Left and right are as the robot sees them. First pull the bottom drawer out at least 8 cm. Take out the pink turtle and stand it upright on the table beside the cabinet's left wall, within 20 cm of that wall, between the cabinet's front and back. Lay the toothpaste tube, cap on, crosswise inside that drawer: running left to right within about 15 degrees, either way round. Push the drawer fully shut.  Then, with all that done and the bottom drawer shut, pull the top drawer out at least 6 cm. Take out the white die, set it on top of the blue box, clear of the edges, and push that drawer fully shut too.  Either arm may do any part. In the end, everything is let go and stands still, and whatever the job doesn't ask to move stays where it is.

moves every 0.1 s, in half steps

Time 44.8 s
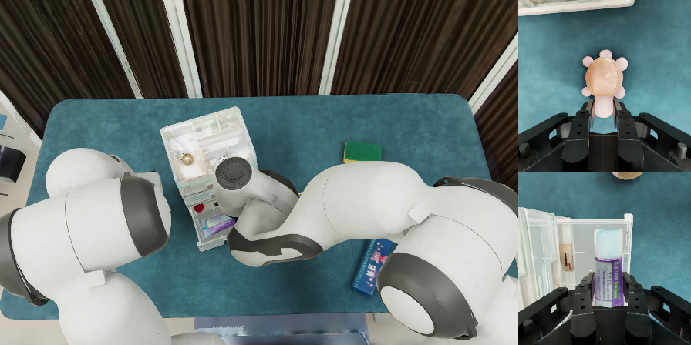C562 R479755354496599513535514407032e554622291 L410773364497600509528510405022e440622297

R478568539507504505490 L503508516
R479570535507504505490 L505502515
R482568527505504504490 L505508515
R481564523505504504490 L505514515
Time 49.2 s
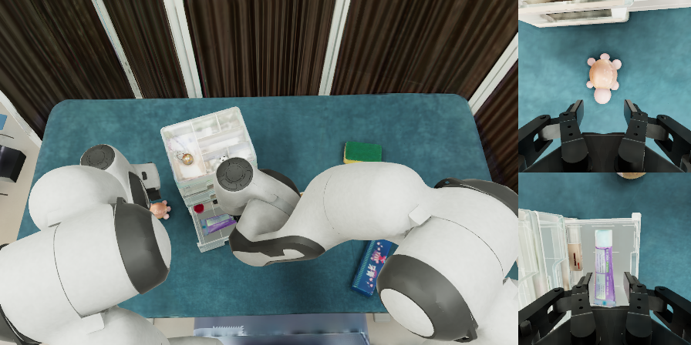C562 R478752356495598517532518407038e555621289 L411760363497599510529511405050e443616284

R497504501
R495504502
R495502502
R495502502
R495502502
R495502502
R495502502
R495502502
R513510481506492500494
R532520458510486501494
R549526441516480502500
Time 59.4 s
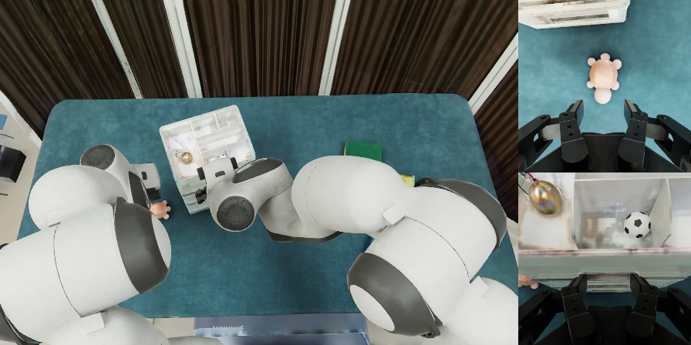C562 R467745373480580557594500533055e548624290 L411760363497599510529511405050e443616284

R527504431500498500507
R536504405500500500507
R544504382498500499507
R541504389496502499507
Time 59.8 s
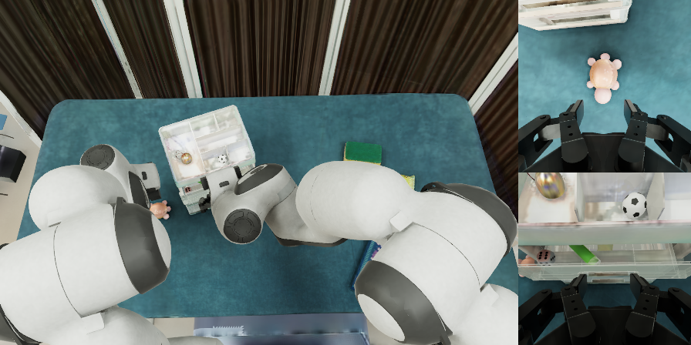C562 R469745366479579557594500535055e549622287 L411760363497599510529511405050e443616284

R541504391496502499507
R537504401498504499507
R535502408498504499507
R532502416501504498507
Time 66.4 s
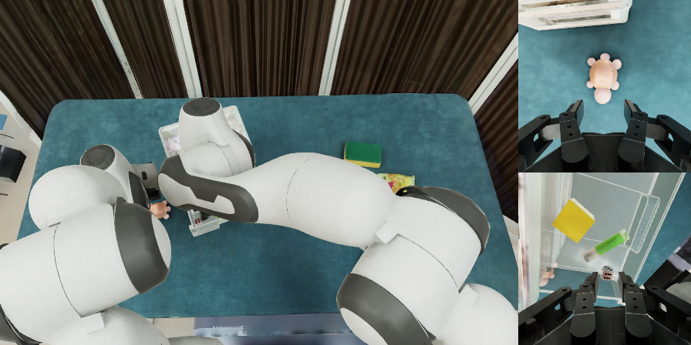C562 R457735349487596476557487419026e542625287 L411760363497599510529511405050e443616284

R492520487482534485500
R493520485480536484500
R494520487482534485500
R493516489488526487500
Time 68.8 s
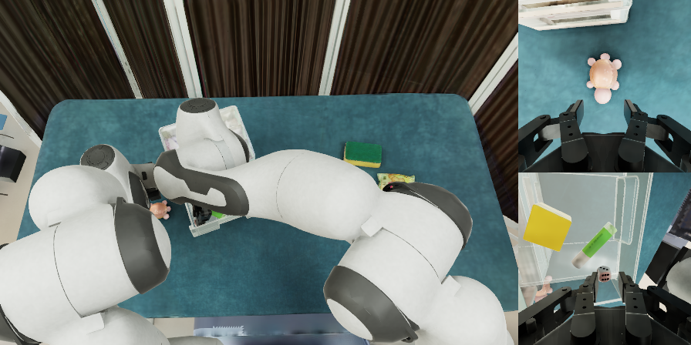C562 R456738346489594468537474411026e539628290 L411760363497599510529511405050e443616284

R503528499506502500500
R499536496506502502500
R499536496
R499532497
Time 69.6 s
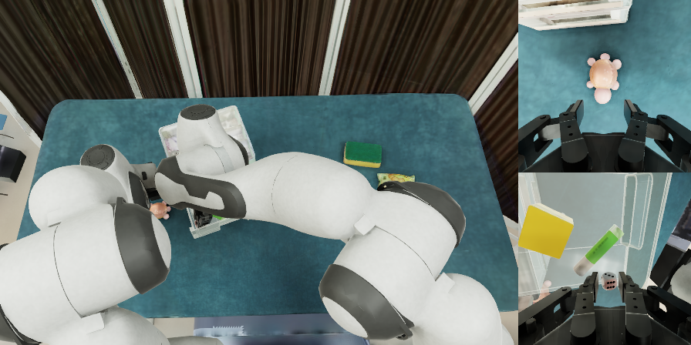C562 R456743346489594468537474411026e538629290 L411760363497599510529511405050e443616284

R500508500504502501474
R500506500504502501474
R501506498504500501478
R501504498504500501482
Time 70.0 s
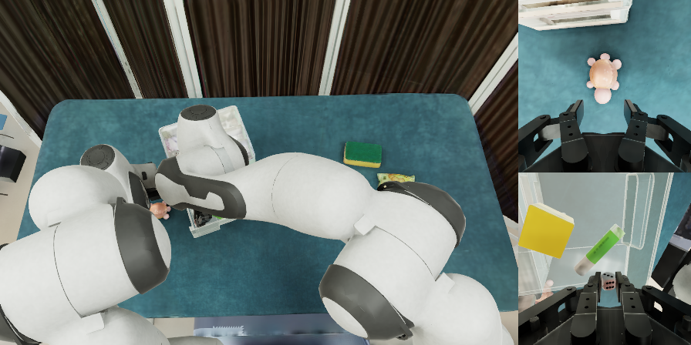C562 R455743347489595469536475410018e538629290 L411760363497599510529511405050e443616284

R503494497502500501482
R506484496500500500482
R511462498
R516438502
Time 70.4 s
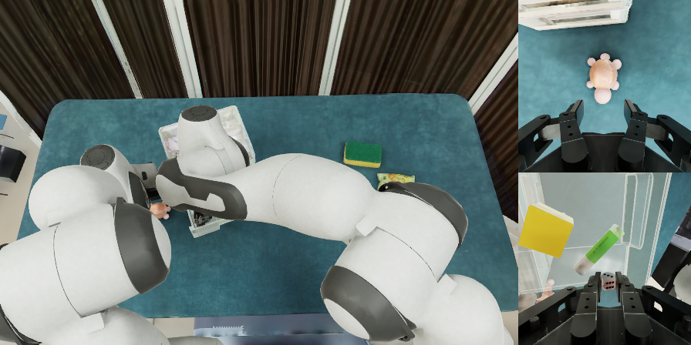C562 R455742347488595470537477410018e539628289 L411760363497599510529511405050e443616284

R525400500
R537368498
R536388496
R530422498
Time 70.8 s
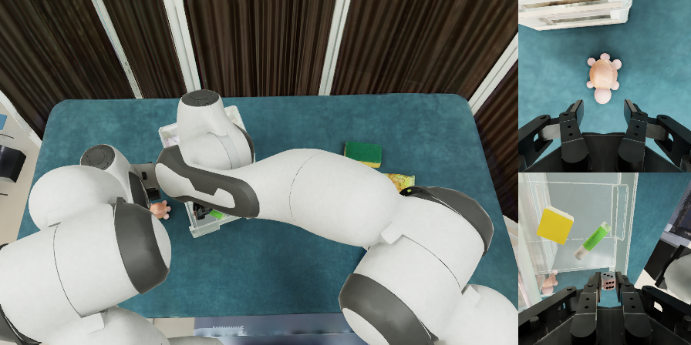C562 R457729347487595472537478410018e544624286 L411760363497599510529511405050e443616284

R522460497
R520486497496500494490
R518496496496500494490
R516494497495500496490
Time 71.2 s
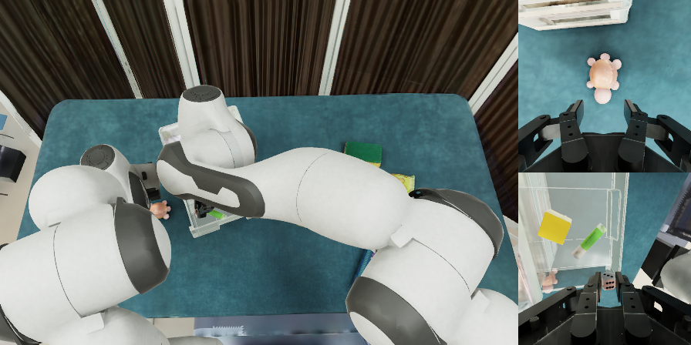C562 R458726346487595471537477410018e545623285 L411760363497599510529511405050e443616284

R511490500
R508490503
R503488503
R499490502
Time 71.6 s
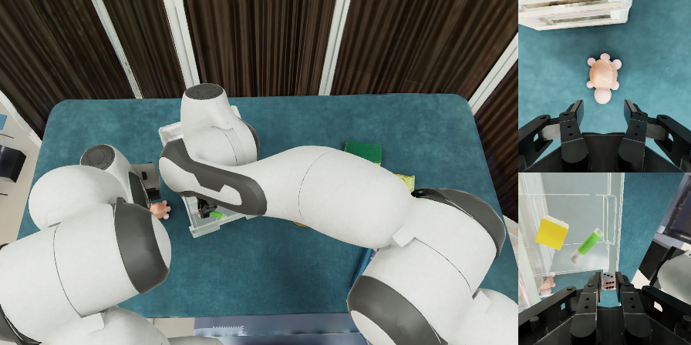C562 R460726346488595470536476410018e546623285 L411760363497599510529511405050e443616284

R495492502
R495496502
R496500501
hold
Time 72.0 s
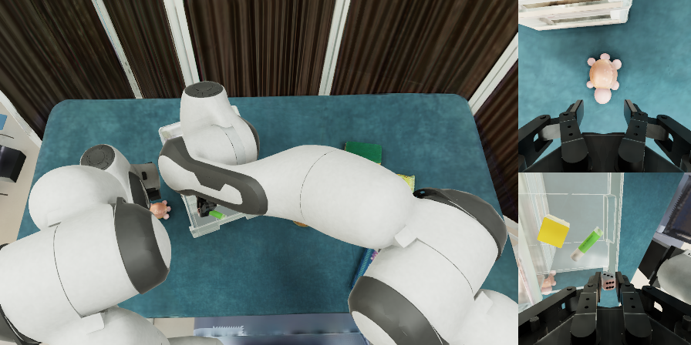C562 R460725347488595470536476410018e546622285 L411760363497599510529511405050e443616284

hold
hold
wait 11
R521498484503502499490
R544498465
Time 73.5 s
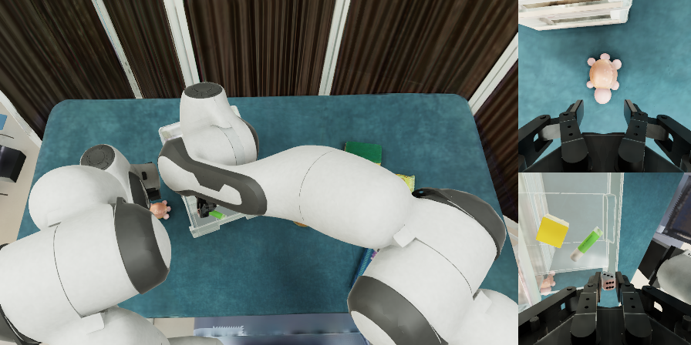C562 R460725346488595470536475410018e546622284 L411760363497599510529511405050e443616284

R566496445503504497490
R590500438505506498490
R604504441507508498490
R612510446509508499490
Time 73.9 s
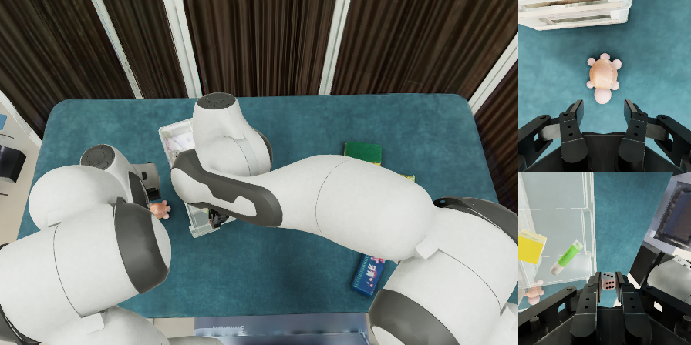C562 R469726339490594469535474410018e551619279 L411760363497599510529511405050e443616284

R592508463509508499490
R594512468509508499490
R597516473509506499490
R606522472509506499490
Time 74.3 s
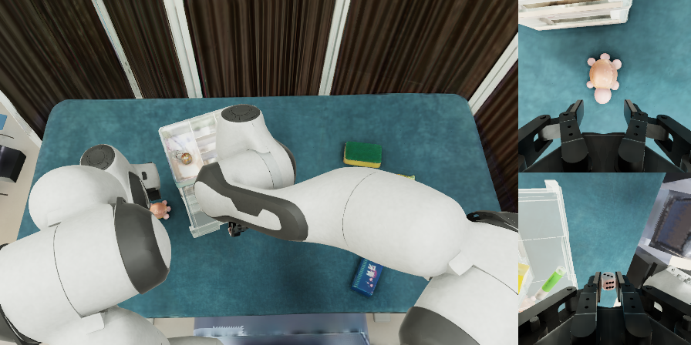C562 R480728335491595470531474409018e558615274 L411760363497599510529511405050e443616284

R586518478508506501490
R591518477508504501490
R595520478510504501490
R605524478510504501490
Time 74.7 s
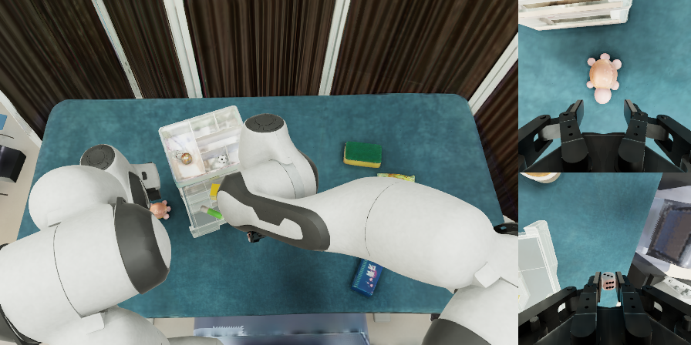C562 R491732333491595471528475407018e564613270 L411760363497599510529511405050e443616284

R586518479510502501490
R590520481508502501490
R591520481510502501490
R602526481510502501490
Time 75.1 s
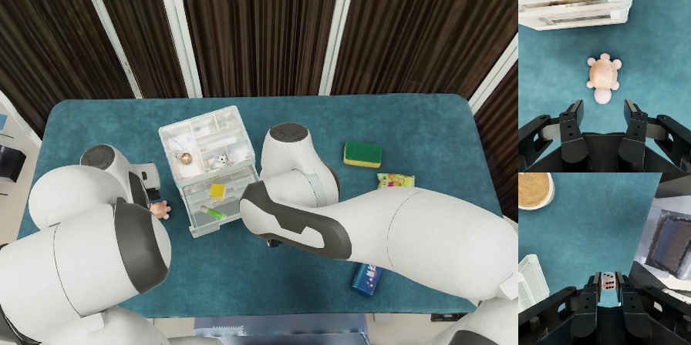C562 R502735331492596473526476407018e568612266 L411760363497599510529511405050e443616284

R584520483508502503490
R586522484508502503490
R588524485510502501490
R599528484510504501490
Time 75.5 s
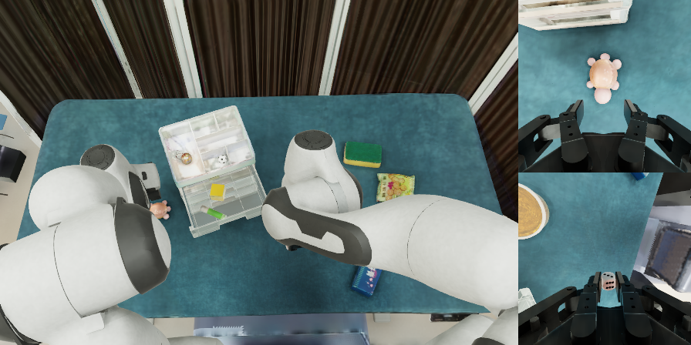C562 R514739330492596474524476406018e573612262 L411760363497599510529511405050e443616284

R580522484508502501490
R584522485508502501490
R586524486510502501490
R596530487510504501490
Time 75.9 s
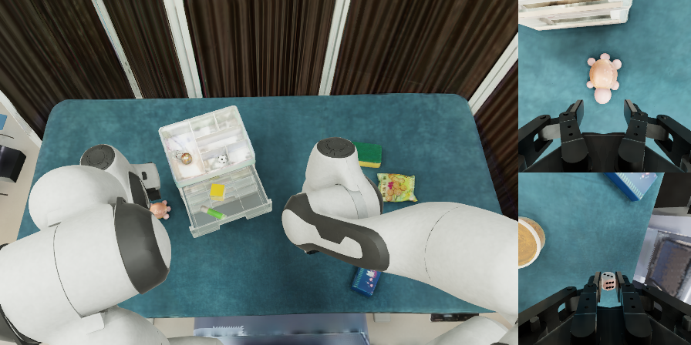C562 R525742329493597475521477405018e576611260 L411760363497599510529511405050e443616284

R579524488509502503490
R581526486508502503490
R583528487510502501490
R593534488510502501490
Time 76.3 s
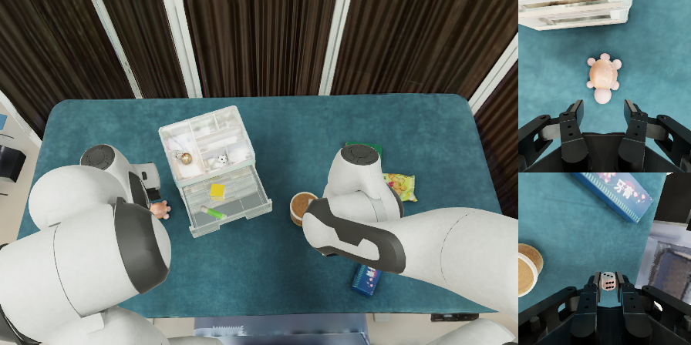C562 R536747328493597477519478404018e578611258 L411760363497599510529511405050e443616284

R574526488508502501490
R575528486508502501490
R576532489508502501490
R587538488510502501490
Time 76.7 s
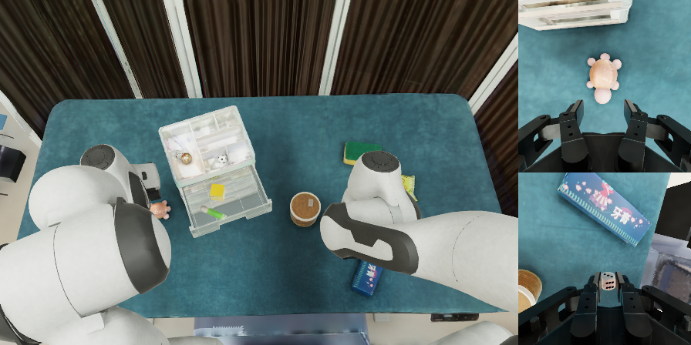C562 R547751328494597478516479404018e579612257 L411760363497599510529511405050e443616284

R570530489508502501490
R572536489508502501490
R573542492508502501490
R583550493508502501490
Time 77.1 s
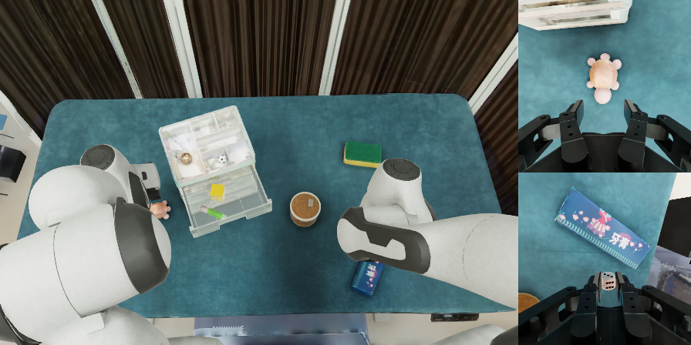C562 R557755328493598480514481403018e580612258 L411760363497599510529511405050e443616284

R567544492
R562554492504502499490
R558566493505502498490
R545558493
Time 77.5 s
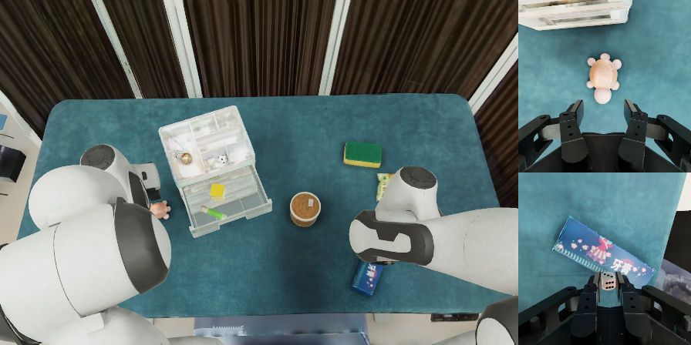C562 R566762328493598482512483402018e579612263 L411760363497599510529511405050e443616284

R532544492
R517526493
R508512496
R505504498
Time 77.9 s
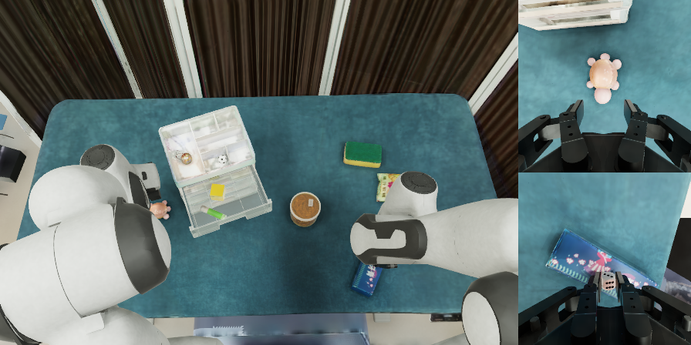C562 R569766327495598481512482402018e578612269 L411760363497599510529511405050e443616284

R503502499505500504490
R503502497
R503508492
R501514492
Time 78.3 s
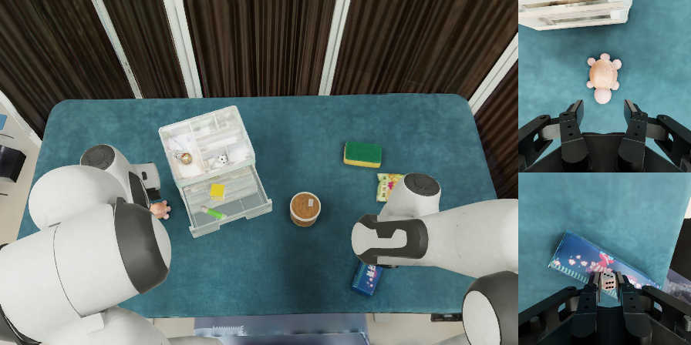C562 R569767328494598483512484402018e578612269 L411760363497599510529511405050e443616284

R499512491
R498510495
R498506495
R497506497
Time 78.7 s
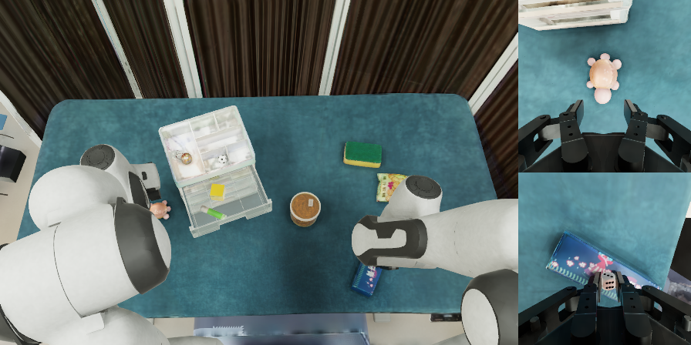C562 R569767327493598484512484402018e577612269 L411760363497599510529511405050e443616284

R497504497500500500516
R499500497500500500516
R499488497498500499516
R499474502498500499508
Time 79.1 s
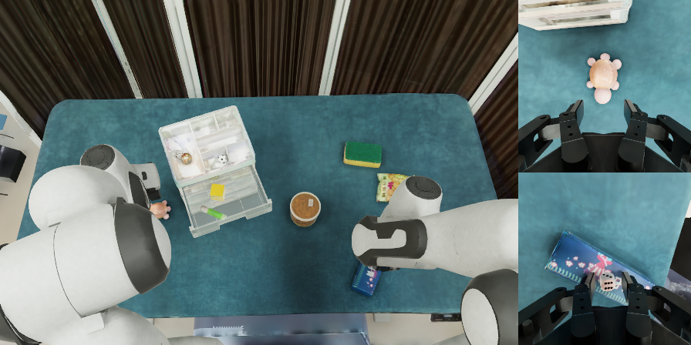C562 R569768327493598484512485402034e578612268 L411760363497599510529511405050e443616284

R503432510
R505392515
R505400517
R504422512
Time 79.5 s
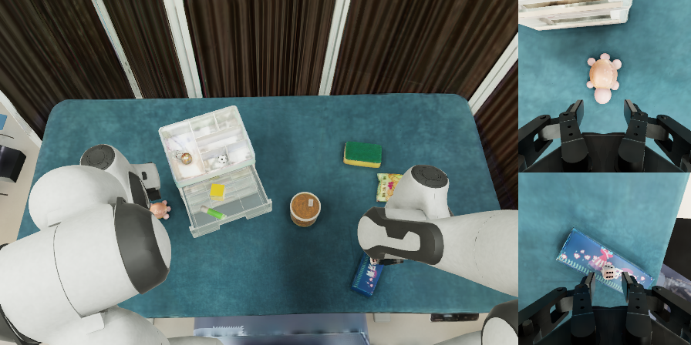C562 R569759329492598483513485402034e581612260 L411760363497599510529511405050e443616284

R504452501
R506474494498502493500
R507486492496502492500
R508488490496502492500
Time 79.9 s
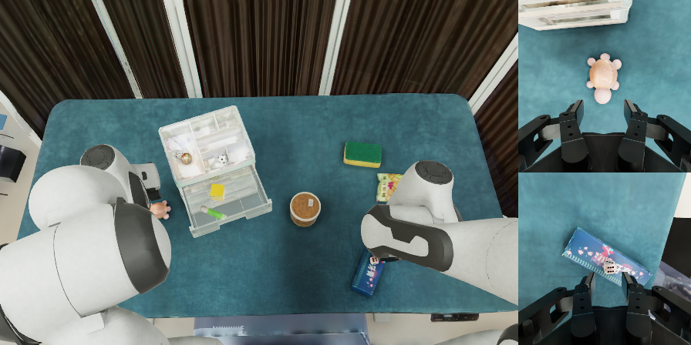C562 R569755330492598484513485402034e582612255 L411760363497599510529511405050e443616284

R505488493
R503488497
R502492501
R501496503
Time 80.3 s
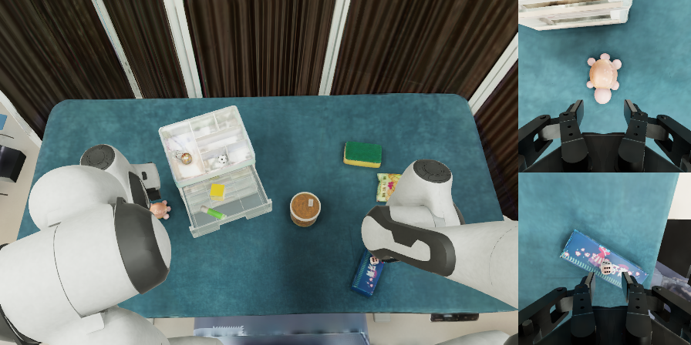C562 R570754329494598483512484402034e583612254 L411760363497599510529511405050e443616284

hold
hold
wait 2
R471498505504500501500
R442492509508500501500
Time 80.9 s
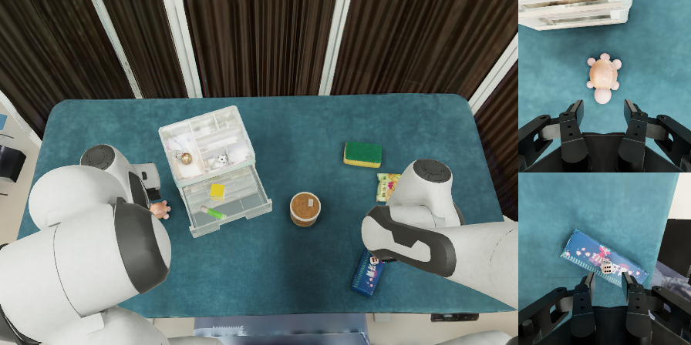C562 R569754329494598484512484402034e583612253 L411760363497599510529511405050e443616284

R415488512513500500500
R395484514516500503500
R387484513520502505500
R390484512519504507500
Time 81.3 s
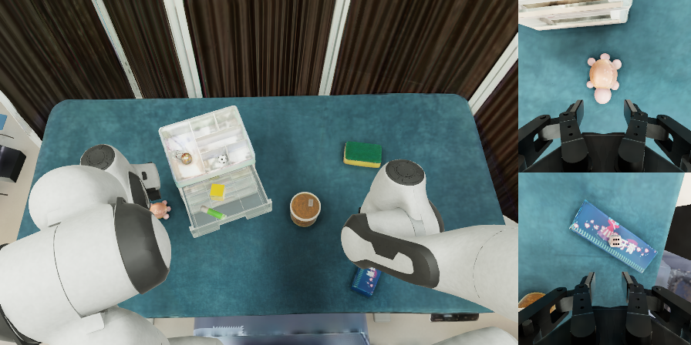C562 R556751331496599489513490401034e581612252 L411760363497599510529511405050e443616284

R391484508519504507500
R394486507518504509500
R394486505518504509500
R394486505518504509500
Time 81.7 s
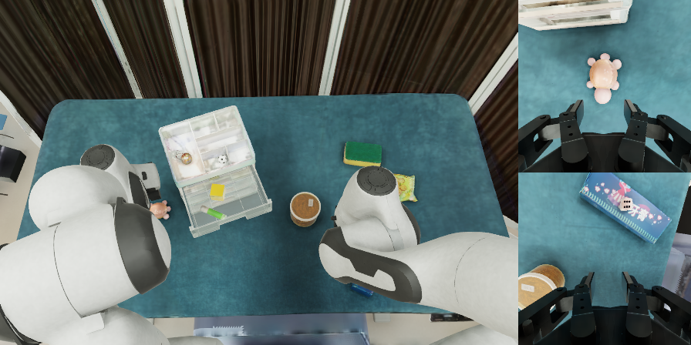C562 R541749332496600498513498401034e580612251 L411760363497599510529511405050e443616284

R394484505517504506500
R394482507517502506500
R391482508516502508500
R390482512516502508500
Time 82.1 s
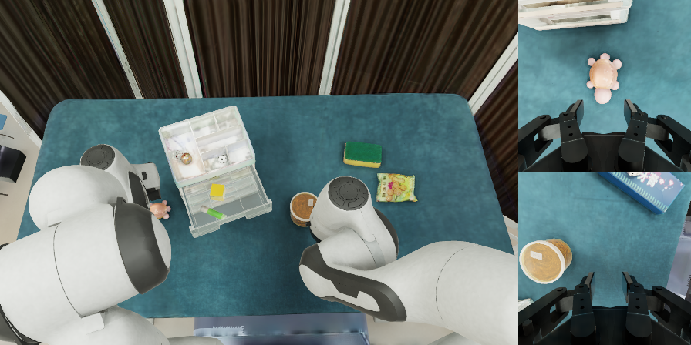C562 R527745332495600506513507401034e578612250 L411760363497599510529511405050e443616284

R390484512516502508500
R389486514514502507500
R388490516515502505500
R388490517513502505500
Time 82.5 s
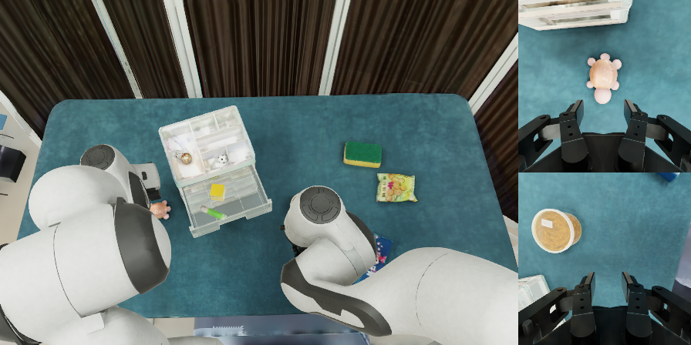C562 R513742333494599515512515402034e574612250 L411760363497599510529511405050e443616284

R389492524513502505500
R391494533513502505500
R408498537511502504500
R436504530507500505500
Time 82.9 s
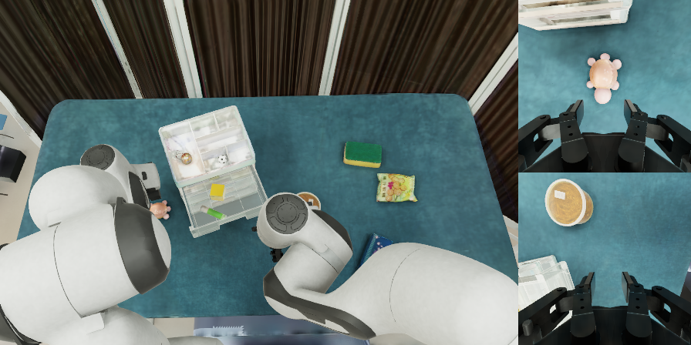C562 R500739335494597522511522403034e570612254 L411760363497599510529511405050e443616284

R458508523
R465512545508500507500
R461514569516500510500
R463514561514500509500
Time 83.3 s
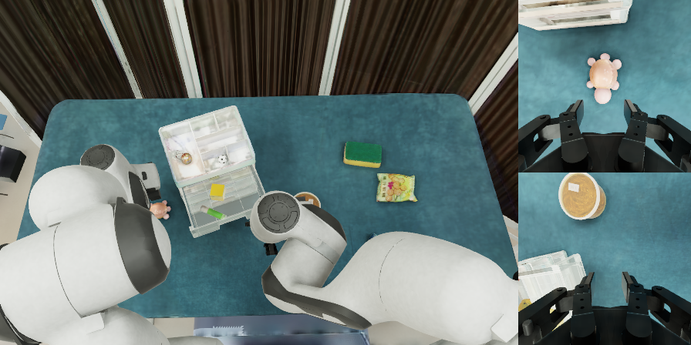C562 R497739341493596528511528405034e567612258 L411760363497599510529511405050e443616284

R456518569513500511500
R452518576514500514500
R445516589518498515500
R443518596518498515500
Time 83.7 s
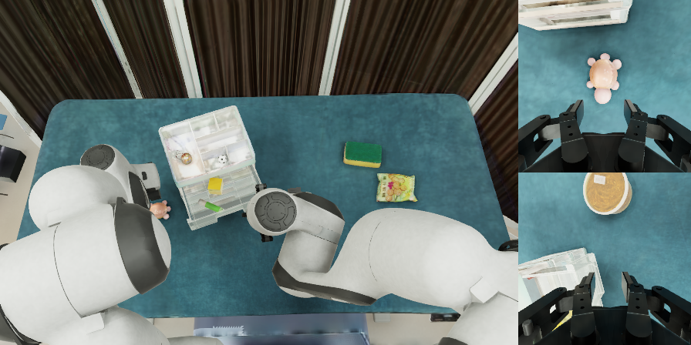C562 R494739352491592538511539408034e564613267 L411760363497599510529511405050e443616284

R439520601517498517500
R436520603517500517500
R435520604517500519500
R436522603517498519500
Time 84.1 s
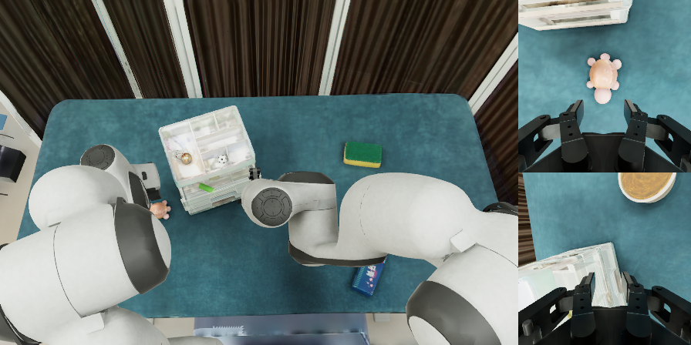C562 R489740366487586549508550414034e561616279 L411760363497599510529511405050e443616284

R446520574510498514500
R457520544503498510500
R466518518497498508500
R471516505496496505500
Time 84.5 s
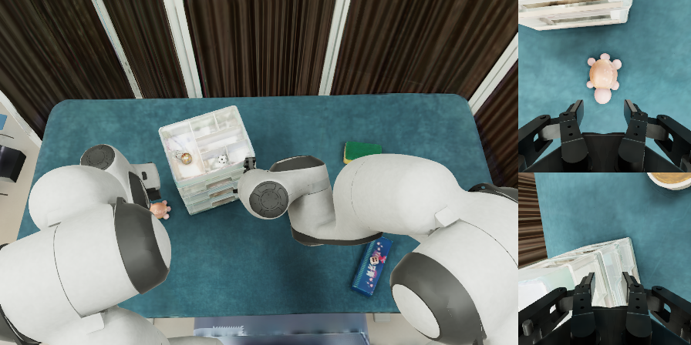C562 R486741373484584553506554416034e559619286 L411760363497599510529511405050e443616284

R477514500496496505500
R479512499496496505500
R484512498496498505500
R487510500
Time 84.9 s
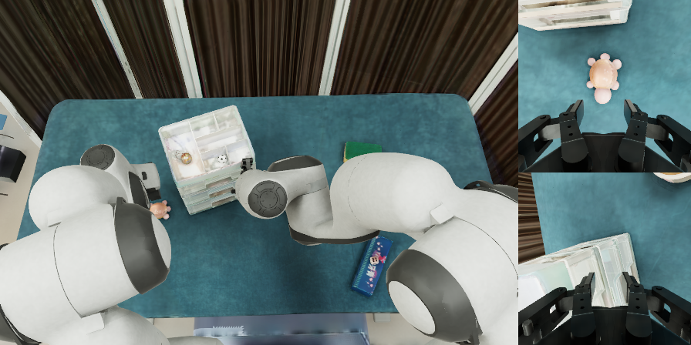C562 R483742373482584551506553416034e559619287 L411760363497599510529511405050e443616284

R493506502
R497502501
R509500475
R521498448
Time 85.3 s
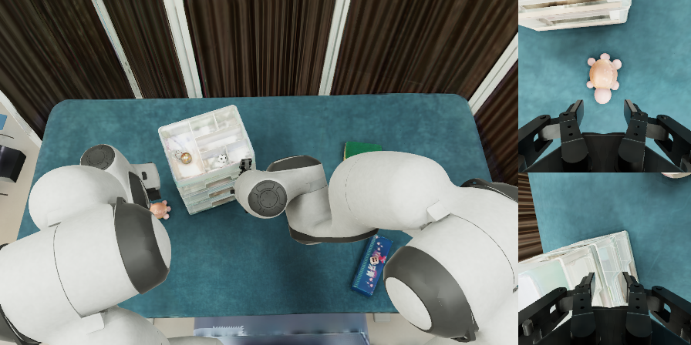C562 R482743372481584551506553415034e558620288 L411760363497599510529511405050e443616284

R527482429
R538464416
R544422418
R547390421
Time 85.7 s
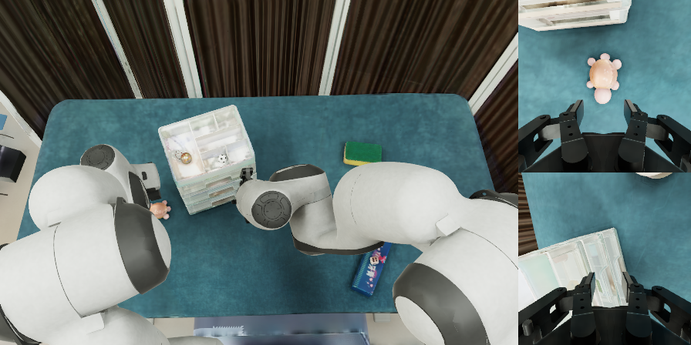C562 R483739365480585549505551414034e560617281 L411760363497599510529511405050e443616284

R544406437504502495500
R543436450505500493500
R543474462503500492500
R540498472501500492500
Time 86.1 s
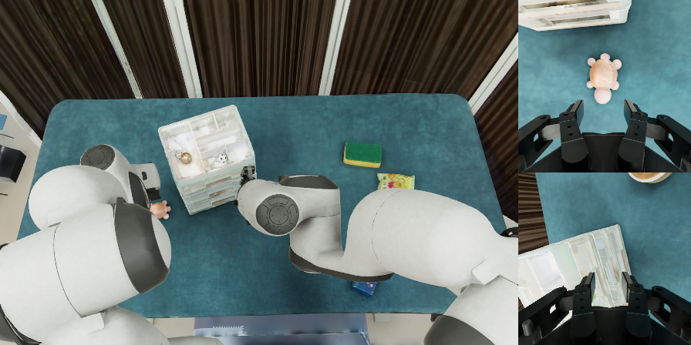C562 R484729360478583551505553416034e564613269 L411760363497599510529511405050e443616284

R533506478499500491500
R530506481499500491500
R526500486500500494500
R520494492
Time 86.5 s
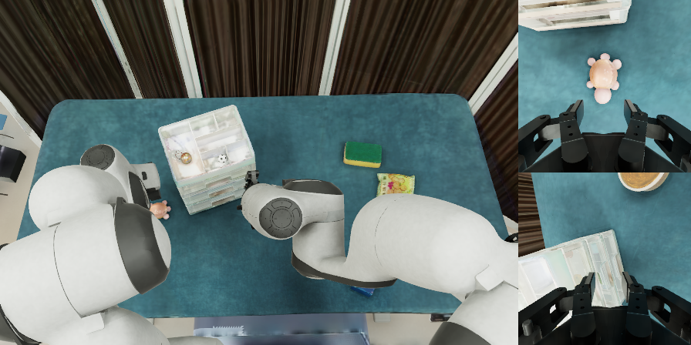C562 R487730358480584550506552415034e565613267 L411760363497599510529511405050e443616284

R512492496
R504494499
hold
hold
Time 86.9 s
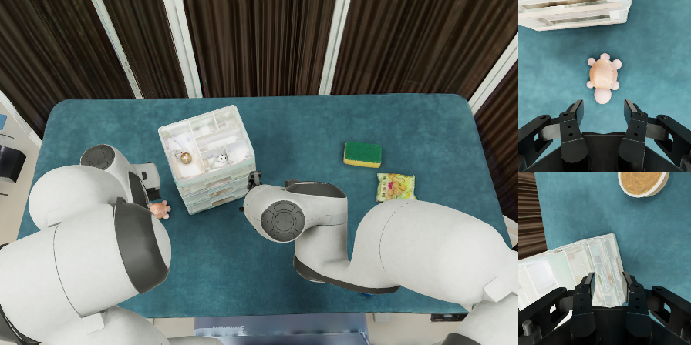C562 R489729357481584551507553416034e566612265 L411760363497599510529511405050e443616284

R497504503
R497504503
R497504503
R495504502
R495504502
R495504502
R495504502
R495502502
R495500502
